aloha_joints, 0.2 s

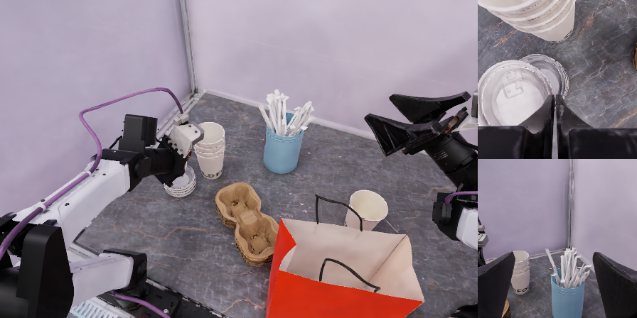R joints 13 100 61 76 -46 30, 403 -66 375, 35 83 44, 92 -38 -1, 85. L joints 15 58 35 -20 19 32, 285 341 125, 75 -15 -65, -34 -92 -19, 3. Camera -119 -2 733, 61 27 -74, 41 -91 0
[0.258, 1.020, 0.605, -0.340, 0.329, 0.559, 0.03, 0.235, 1.738, 1.071, 1.331, -0.804, 0.526, 0.99]

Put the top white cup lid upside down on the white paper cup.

[0.228, 0.926, 0.730, -0.613, 0.422, 0.409, 0.00, 0.235, 1.738, 1.071, 1.331, -0.804, 0.526, 1.00]
